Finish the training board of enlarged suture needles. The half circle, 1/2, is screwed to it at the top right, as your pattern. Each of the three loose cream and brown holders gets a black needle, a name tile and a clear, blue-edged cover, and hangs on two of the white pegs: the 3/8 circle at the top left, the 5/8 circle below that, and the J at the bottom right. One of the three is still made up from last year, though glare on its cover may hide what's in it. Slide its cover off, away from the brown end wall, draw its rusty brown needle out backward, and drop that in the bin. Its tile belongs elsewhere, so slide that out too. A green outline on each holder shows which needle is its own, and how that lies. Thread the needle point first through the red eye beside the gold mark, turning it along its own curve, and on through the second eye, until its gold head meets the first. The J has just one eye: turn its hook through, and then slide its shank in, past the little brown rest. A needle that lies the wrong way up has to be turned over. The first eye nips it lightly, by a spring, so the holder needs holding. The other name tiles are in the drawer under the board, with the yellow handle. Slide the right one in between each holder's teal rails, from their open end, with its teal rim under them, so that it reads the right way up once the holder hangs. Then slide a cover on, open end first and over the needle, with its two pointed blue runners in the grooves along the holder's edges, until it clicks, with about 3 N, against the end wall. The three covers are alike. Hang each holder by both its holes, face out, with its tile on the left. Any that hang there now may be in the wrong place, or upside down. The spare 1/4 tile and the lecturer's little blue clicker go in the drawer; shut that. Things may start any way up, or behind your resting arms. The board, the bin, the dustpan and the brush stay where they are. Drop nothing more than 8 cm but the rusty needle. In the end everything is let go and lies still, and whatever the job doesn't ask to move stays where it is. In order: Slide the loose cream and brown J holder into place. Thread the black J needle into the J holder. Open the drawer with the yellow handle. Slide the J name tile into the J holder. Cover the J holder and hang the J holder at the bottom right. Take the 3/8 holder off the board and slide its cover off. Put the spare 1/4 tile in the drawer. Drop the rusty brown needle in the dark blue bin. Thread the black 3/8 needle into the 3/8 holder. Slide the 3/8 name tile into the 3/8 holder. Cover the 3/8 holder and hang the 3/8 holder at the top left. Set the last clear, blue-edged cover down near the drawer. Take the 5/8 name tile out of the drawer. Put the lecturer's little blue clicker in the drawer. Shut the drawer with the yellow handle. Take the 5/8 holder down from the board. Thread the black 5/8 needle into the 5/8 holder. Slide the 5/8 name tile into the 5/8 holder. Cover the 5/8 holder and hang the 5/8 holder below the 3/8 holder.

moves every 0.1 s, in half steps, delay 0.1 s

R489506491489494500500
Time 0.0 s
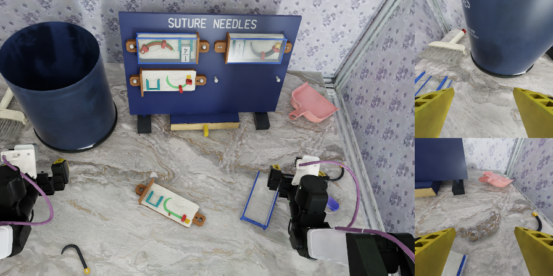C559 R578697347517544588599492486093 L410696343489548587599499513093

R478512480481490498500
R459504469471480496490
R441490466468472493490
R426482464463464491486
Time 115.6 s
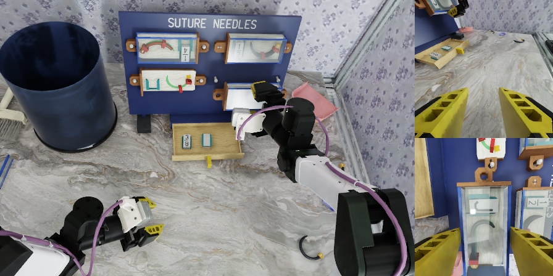C559 R543667384460528587497404529070 L488697311585535539542500409046

R499476506508500501490
R499482506
R500488504
R501490503
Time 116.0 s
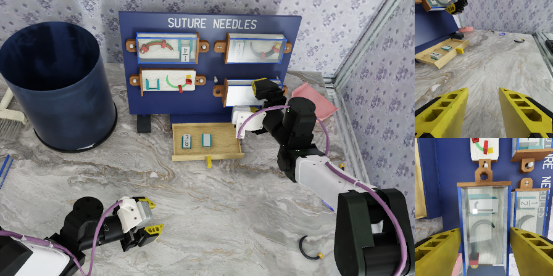C559 R543665385460525588498404526070 L488697311585535539542500409046

R499496502
hold
hold
hold
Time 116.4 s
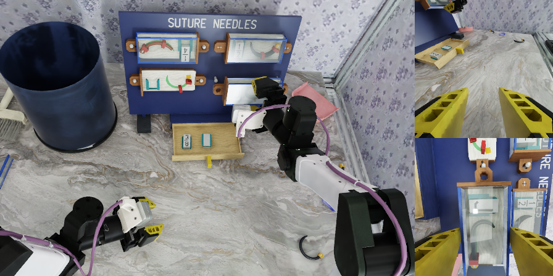C559 R542664385460524588498403526070 L488697311585535539542500409046

hold
hold
R499504508
R498506519500500500490
R496512529499498502490
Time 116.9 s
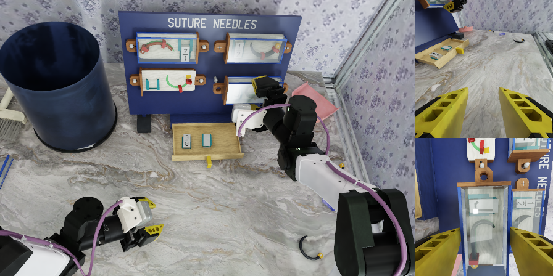C559 R542663386460524588498403525070 L488697311585536539542500409046

R495522533
R497524527
R500518522
R499510513
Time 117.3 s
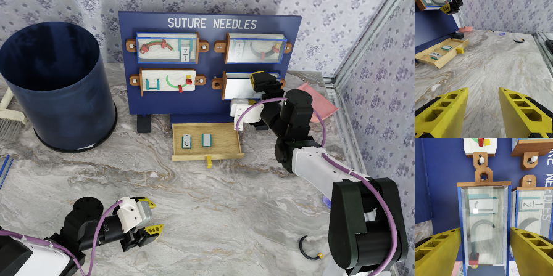C559 R542665391459524588498403525070 L488697311585536539542500409046

R501506507
R501506503
R502508501
R502508501
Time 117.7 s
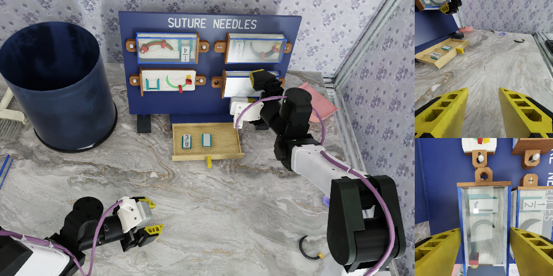C559 R541665392459523588498403525070 L488697311585536539542500409046

R502508501
R502508501
R500506500
hold
hold
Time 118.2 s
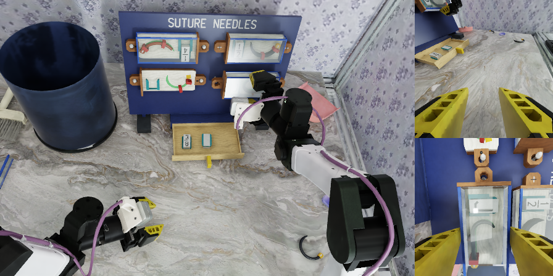C559 R542666392459524588498403526070 L488697311585536539542500409046

hold
R499504506
R499510513502498501490
R500508511
R499504506
hold
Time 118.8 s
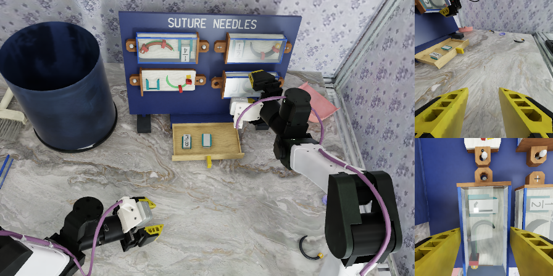C559 R542667393458523588499403525070 L488697311585536539542500409046

hold
hold
R499504506
R499504513
R499504513
